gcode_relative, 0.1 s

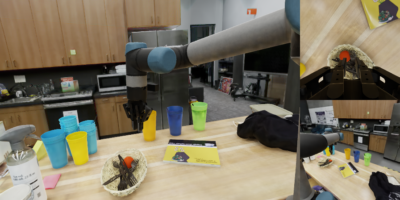R 409 356 179, 2 8 -100, -79 -61 -6, 19. Camera -202 454 433, 94 -24 -25, -27 -96 -8

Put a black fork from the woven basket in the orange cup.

G91 G1 X-18.2 Y20.1 Z-6.6 A-2.1 B-1.8 C0.4 S19.5
